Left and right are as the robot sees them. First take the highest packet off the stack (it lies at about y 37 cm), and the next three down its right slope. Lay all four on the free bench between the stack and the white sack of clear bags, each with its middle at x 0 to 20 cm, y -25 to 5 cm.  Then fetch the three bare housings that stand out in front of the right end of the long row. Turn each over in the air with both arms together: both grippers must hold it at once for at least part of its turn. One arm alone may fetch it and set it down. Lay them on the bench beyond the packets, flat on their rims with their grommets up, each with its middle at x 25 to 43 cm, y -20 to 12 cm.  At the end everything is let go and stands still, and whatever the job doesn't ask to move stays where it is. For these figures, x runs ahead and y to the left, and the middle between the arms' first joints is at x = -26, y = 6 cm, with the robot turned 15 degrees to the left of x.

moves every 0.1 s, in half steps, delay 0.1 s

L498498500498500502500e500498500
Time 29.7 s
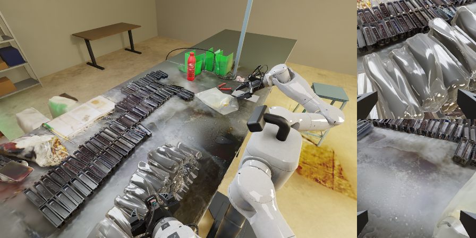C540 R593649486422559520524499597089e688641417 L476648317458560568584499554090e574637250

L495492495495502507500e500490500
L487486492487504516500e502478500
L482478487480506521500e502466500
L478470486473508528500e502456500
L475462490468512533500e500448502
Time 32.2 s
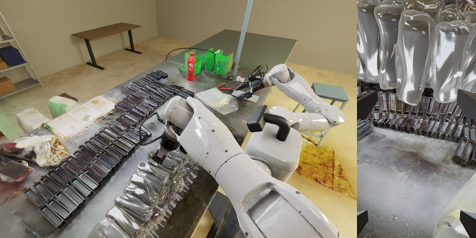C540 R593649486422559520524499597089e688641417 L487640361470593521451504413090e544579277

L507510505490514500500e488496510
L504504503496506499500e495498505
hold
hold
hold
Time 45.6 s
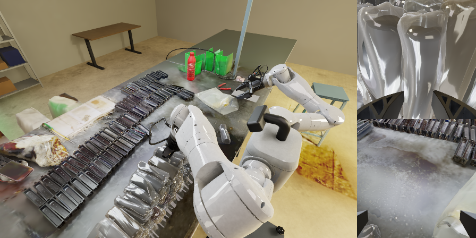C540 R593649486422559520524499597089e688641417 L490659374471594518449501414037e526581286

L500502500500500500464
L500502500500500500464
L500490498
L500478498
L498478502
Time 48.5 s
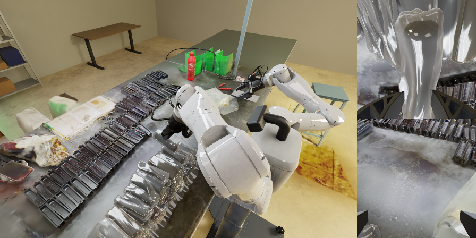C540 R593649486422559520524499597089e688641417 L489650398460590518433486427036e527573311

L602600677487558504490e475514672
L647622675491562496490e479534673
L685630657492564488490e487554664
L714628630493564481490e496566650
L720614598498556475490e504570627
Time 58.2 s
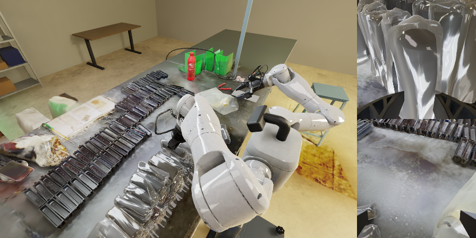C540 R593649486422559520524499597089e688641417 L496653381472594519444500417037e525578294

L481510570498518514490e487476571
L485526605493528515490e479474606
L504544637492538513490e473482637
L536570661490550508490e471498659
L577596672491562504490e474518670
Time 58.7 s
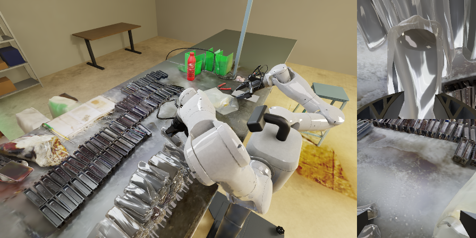C540 R593649486422559520524499597089e688641417 L495659410466591526423490437037e521576318

L622618668491566496490e479540673
L658628650492566488490e487558664
L679624624493564484490e496568646
L677606591495556483490e505568621
L652580560497542483490e508558589
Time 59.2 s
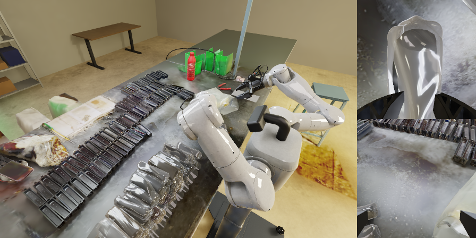C540 R593649486422559520524499597089e688641417 L532686446491593535401495489037e518585352

L598550530496524487490e507540554
L543522512499510494490e502518523
L509506504
hold
hold
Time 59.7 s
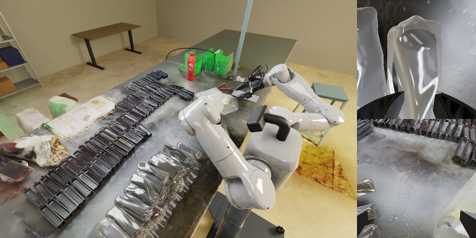C540 R593649486422559520524499597089e688641417 L544692449500594534400500499037e519592362

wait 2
L500512500
L500522500
L500520498
L500518498
L500520500
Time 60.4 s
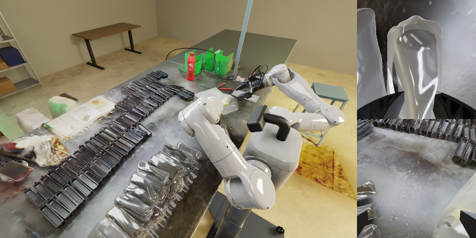C540 R593649486422559520524499597089e688641417 L544695450500594535400500499037e519593363

L498520498
L500514498
L500508500498500500518
L500504500498500500518
L498502500500500500516
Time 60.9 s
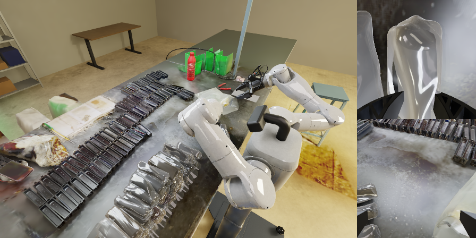C540 R593649486422559520524499597089e688641417 L544698450500594534400500499051e519594364

hold
hold
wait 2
L500488500
L500476500
L500480502
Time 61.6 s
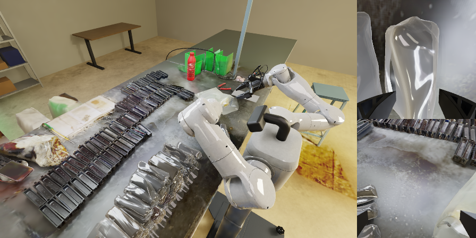C540 R593649486422559520524499597089e688641417 L544697449500594534400500499053e519594363

L502478502
L502472500
L502476502
L499478504
L500472502
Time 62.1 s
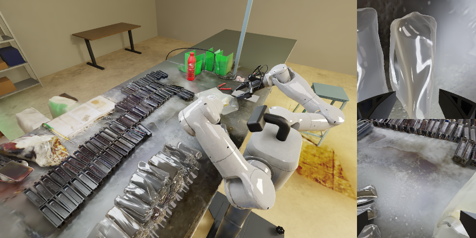C540 R593649486422559520524499597089e688641417 L544692449500594534400501500053e519591361

L499476504
L499488504
hold
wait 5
L485492495500494502500e499494492
L445470480503480507500e494478466
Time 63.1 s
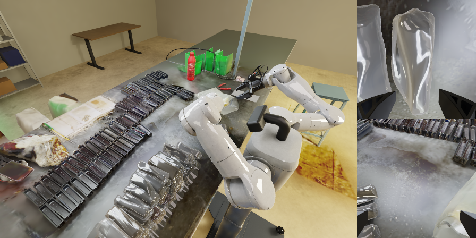C540 R593649486422559520524499597089e688641417 L543689449499594534400500498053e519588357

L392442456506464511500e488458431
L353416425508446512500e486444394
L342396393508434512500e490442364
L354392360507430507500e498450343
L385402337508430501500e506464332
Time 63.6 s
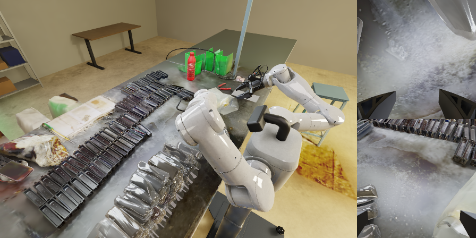C540 R593649486422559520524499597089e688641417 L511669427475592531413493451053e517580334

L424420326507434497500e514482332
L465442333504444491500e518502345
L493464357501454486500e517516369
L507480392500468488500e513520403
L510492435501482492500e509516441
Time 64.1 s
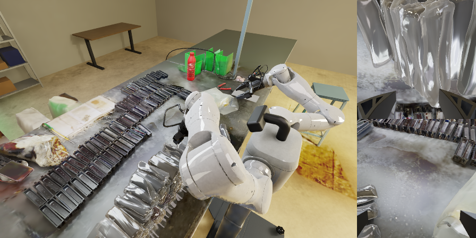C540 R593649486422559520524499597089e688641417 L502656389471594519444499417053e520578302

L505498474501492496500e505508474
L501500494
hold
hold
hold
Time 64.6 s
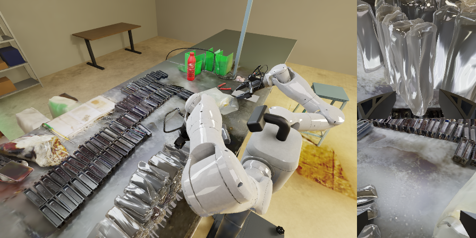C540 R593649486422559520524499597089e688641417 L503656386472594518446500416053e520579296

L496512501
L493524503
L491532503
L493532503
L493530503
L493530503
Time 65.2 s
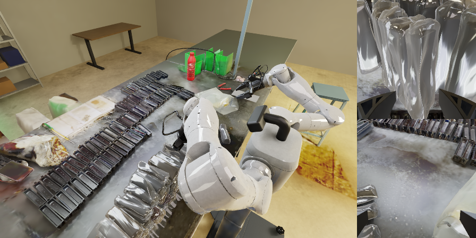C540 R593649486422559520524499597089e688641417 L501661387471594519447500415053e518580298

L491532503
L493534503
L496530501
L496526501
L496520501
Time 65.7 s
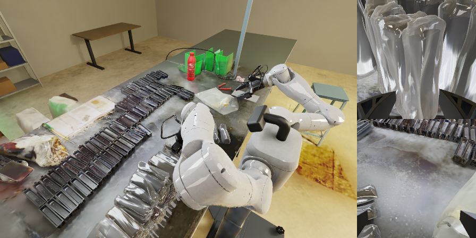C540 R593649486422559520524499597089e688641417 L499668388471594518447500415053e516581301

L498516500
L500508500500500500460
L500506498500500500460
L500504498500502500460
L500504498500502500470
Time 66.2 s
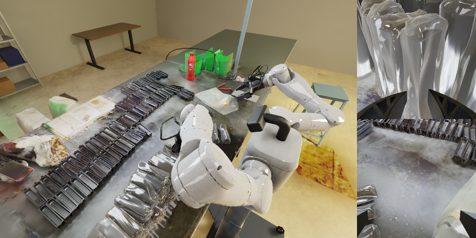C540 R593649486422559520524499597089e688641417 L498669389471594519447500415031e515581301

L500504498500500500470
L500504498500500500470
L500492498
L500480498
L500480500
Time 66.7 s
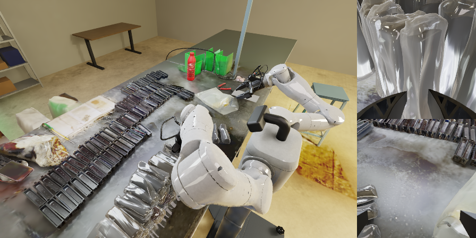C540 R593649486422559520524499597089e688641417 L499668388472594518446500416029e516581301

L497476504500500502472
L499470504500500500473
L497464504502500502473
L497464504
L499476504
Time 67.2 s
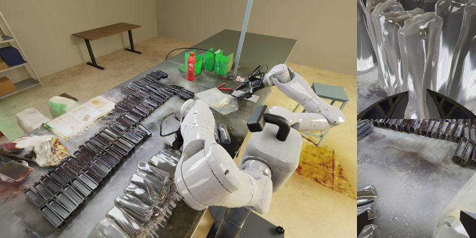C540 R593649486422559520524499597089e688641417 L499662388471594518447499415028e517580300

L499476504
L500472502
L499476504
L499488504
L500496502
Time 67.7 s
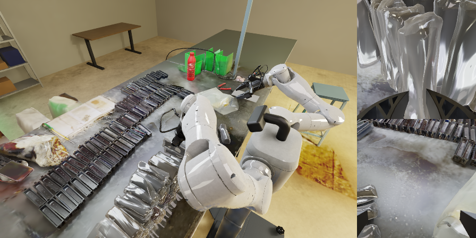C540 R593649486422559520524499597089e688641417 L499658388471594518447500415028e519579299

L500496502
L500496502
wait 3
L497500508500502500490e497500504
L491502529502508502490e494496521
L485508560503518507490e490492545
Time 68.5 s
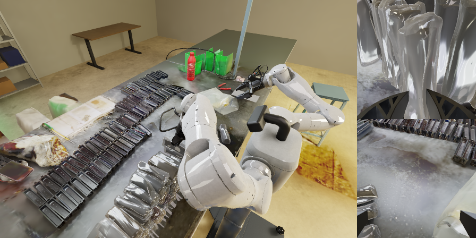C540 R593649486422559520524499597089e688641417 L498658391470593520445500417028e518579303

L484518587504528511490e486492569
L491530608502536511490e482494588
L504542623501542508490e481502604
L523558632499548506490e481510617
L548574630495554503490e482522623
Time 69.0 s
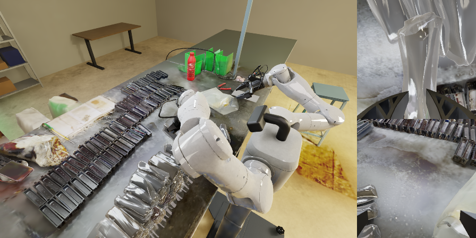C540 R593649486422559520524499597089e688641417 L497664420471590534420497440028e515579322

L570586620492556499490e486534623
L588594607491556494490e491542618
L598594589489554492490e497548609
L602590567489548492490e501550596
L593578547491540492490e505546576
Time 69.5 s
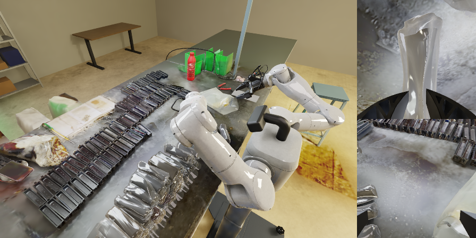C540 R593649486422559520524499597089e688641417 L517684445491592537401497485028e513587348

L578562530491530492490e506538558
L548538517495518495490e504524535
L521516508498508498490e501510514
L506504501
hold
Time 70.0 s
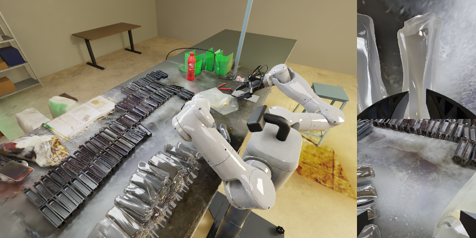C540 R593649486422559520524499597089e688641417 L527692449500594534400500499028e514593357

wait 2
L502514498
L502524498
L500522498
L498520498
L498520500
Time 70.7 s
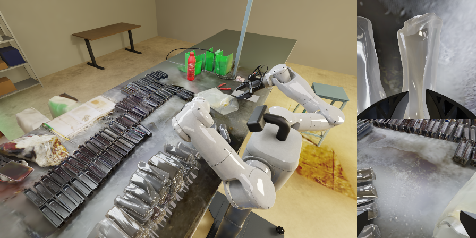C540 R593649486422559520524499597089e688641417 L528695449500594534400500500028e513594358

L498520498
L498516498
L496510497500500500518
L496510497500500500518
L496510497498498500515
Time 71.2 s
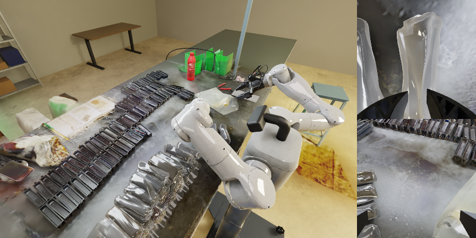C540 R593649486422559520524499597089e688641417 L528698450500594535400500500042e513596359

L498504498
L498504498
L498504498
hold
L500490498
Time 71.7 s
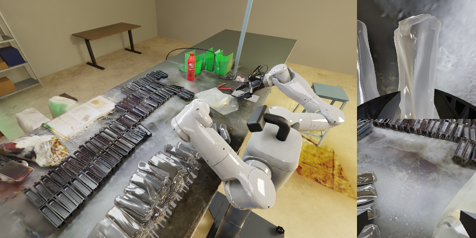C540 R593649486422559520524499597089e688641417 L528698449500594534400500499044e513596359

L500476498
L500478502
L501478504
L502474502
L499476504
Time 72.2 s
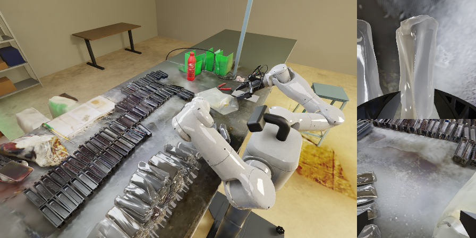C540 R593649486422559520524499597089e688641417 L528694449500594533400500499044e514594358

L499474504
L502470502
L501476504
L501488504
L502496502e508492499
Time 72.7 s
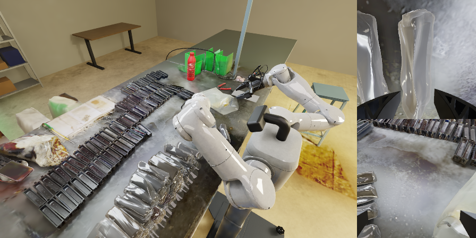C540 R593649486422559520524499597089e688641417 L527690449500594534400500499044e515592357

L502496502e508492499
hold
hold
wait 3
R497498506e499500506
R486496524501500504500e496496524
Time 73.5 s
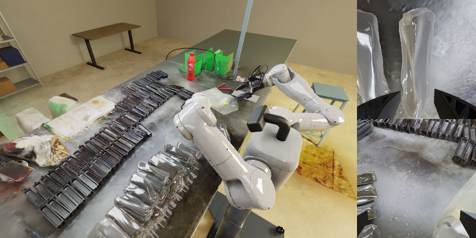C540 R593649486422559519524499597089e687641420 L528689449500594534400500499044e515591357

R469494547501502506500e490494545
R451496568499504508500e481490570
R432498585498506510500e472488588
R415506599498508512500e460488600
R400518606496508509500e446486610
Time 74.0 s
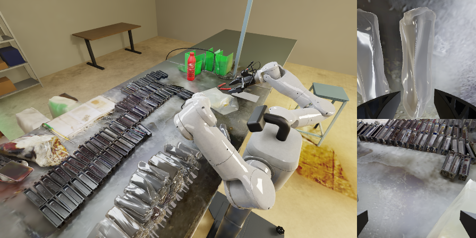C540 R580647505418552525529501596089e681639436 L528689449500594534400500499044e515591357

R387532610493512507500e429486615
R375546610491516503500e414488615
R368562600490518498500e401490608
R366574590491518494500e389492598
R369586576491520492500e383496585
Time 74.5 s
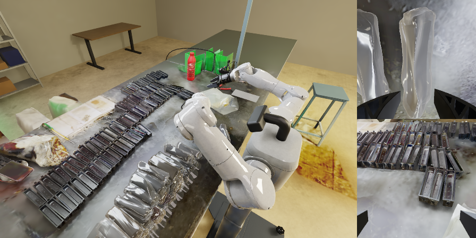C540 R550659533422552535544507589089e661637461 L528689449500594534400500499044e515591357

R377590561494522489500e380498570
R390588547497520485500e383500554
R403586531499518486500e389504541
R419576520499518486500e402504527
R437564511501514486500e418504518
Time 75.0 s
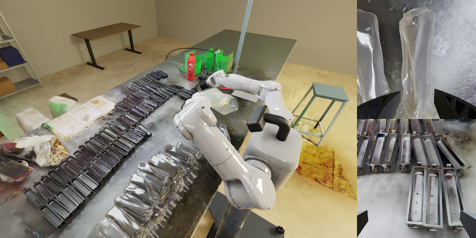C540 R524679545436560547561504579089e635637474 L528689449500594534400500499044e515591357

R454546506502510490500e437504511
R473530501499506494500e462504505
R490514500e484502501
R498504502
hold
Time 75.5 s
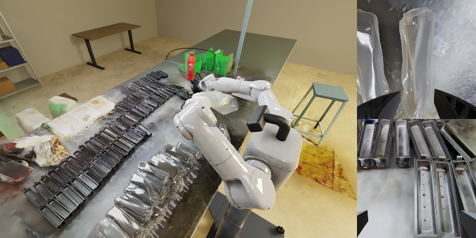C540 R518685546441563550565501576089e625637476 L528689449500594534400500499044e515591357

hold
hold
R493508505500500500460
R488516512500500500460
R483522515500500498460
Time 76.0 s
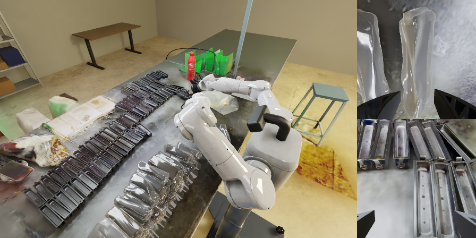C540 R517686547441563550565501576057e623637477 L528689449500594534400500499044e515591357

R483522515502500498460
R488514508502500500471
R490516508500500500487
R485516514
R483520515
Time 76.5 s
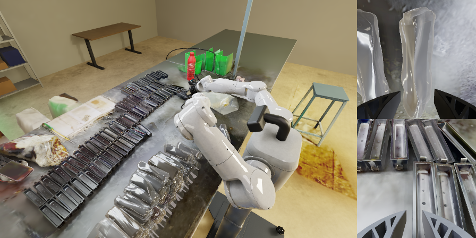C540 R513690551441563551565500576016e617639477 L528689449500594534400500499044e515591357

R483522515
R483522515
R483522513
R490514508
R493512507
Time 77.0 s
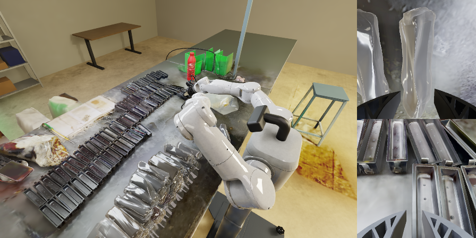C540 R509695554441563551565500576016e610640476 L528689449500594534400500499044e515591357

R490512508
R491512506
R493510505
R497506504500500500483
R500504502500498500483
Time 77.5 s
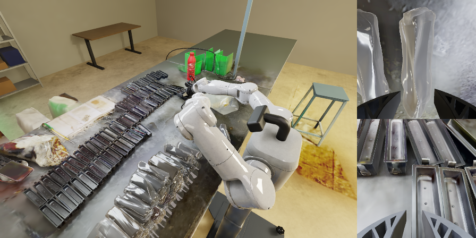C540 R508696556441563551566500576005e607641476 L528689449500594534400500499044e515591357

R500502500500498500494
hold
hold
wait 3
R500490498
R503478494
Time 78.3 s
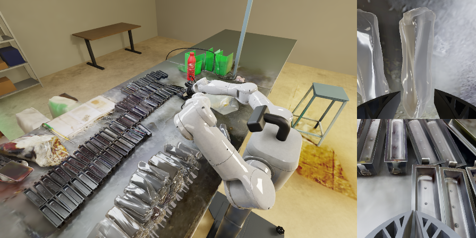C540 R508696555441563550565500576003e607641476 L528689449500594534400500499044e515591357

R503468494
R505462497
R502474498
R500474498
R503468496
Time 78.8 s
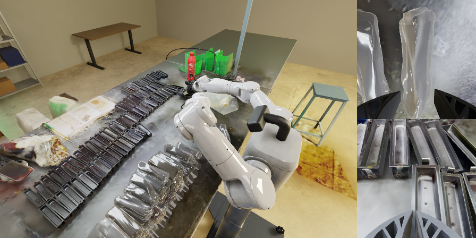C540 R509692554441564550565500576003e610639476 L528689449500594534400500499044e515591357

R500472500
R500484502
R500492502
R500492502
R500492502
R500492502
R500494502
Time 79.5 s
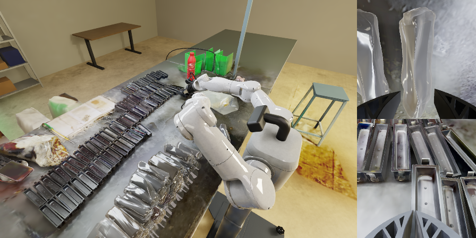C540 R509689553441563550565500576003e610638476 L528689449500594534400500499044e515591357

hold
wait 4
L508500501501500496500e500500500
L527500509505496485500e496504501
L549498521508492469500e491510503
L569490535511490451500e487518504
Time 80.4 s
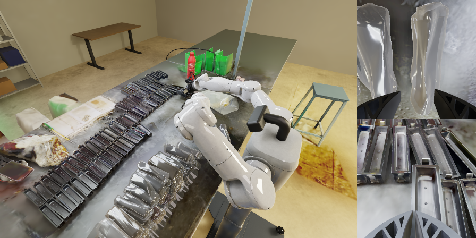C540 R509688554441563550565500576003e611638476 L534689452510592537401512497044e514592357

L578474551517484438500e483524505
L578452565521480431500e481528505
L569426579528478424500e479532506
L544400593535474421500e479534506
L509382595538470422500e477536506
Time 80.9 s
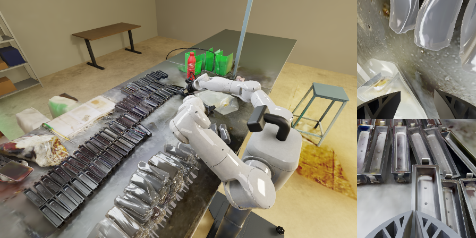C540 R509688554441563550565500576003e611638476 L553672470553558561431572492044e510598358

L473366595544468423500e477538504
L434362584548464427500e479540504
L397368567548460435500e479538502
L372382544549460444500e482538501
L359398526547460452500e484536501
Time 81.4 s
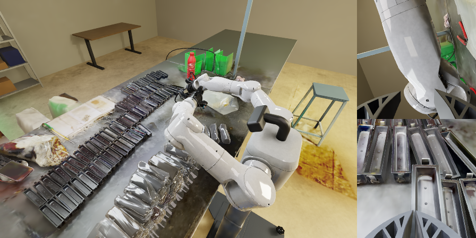C540 R509688554441563550565500576003e611638476 L535635490544489589485597520044e506607360

L359420507542462461500e486534501
L369440493536464470500e488530500
L387458484529470477500e490524498
L416476481521478483500e492518499
L448488487512486492500e494512499
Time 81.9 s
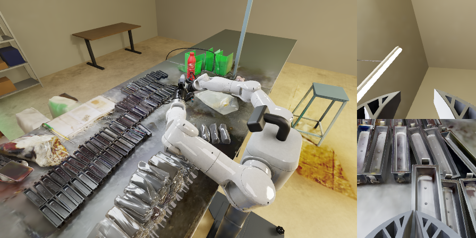C540 R509688554441563550565500576003e611638476 L505618489510453588500588547044e503613360

L480500496503494496500e496506499
L494500499
hold
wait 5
R499496496498500502497e502500500
R493486484490502508497e508498501
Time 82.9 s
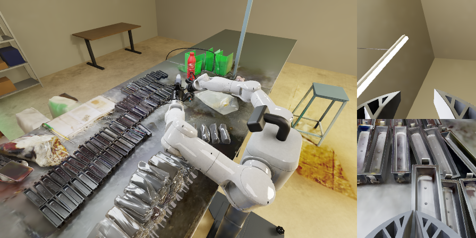C540 R509688553441563550565501576003e611638476 L502618488507452587500588548044e503615360

R483468469481500517497e514496501
R476446455473498526497e520494502
R470424442468498533497e526492501
R468404429463494536497e530492501
R470382419460490540497e533490500
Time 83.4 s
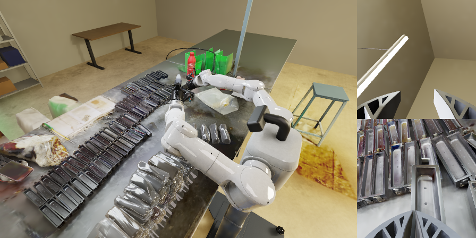C540 R502673540425558532559536572003e616636477 L502618488507452587500588548044e503615360

R475362414460486544497e536490500
R484348408462482544497e537490498
R497338406464480542497e537492498
R509336406469478539497e537492497
R520344410473478536497e533494496
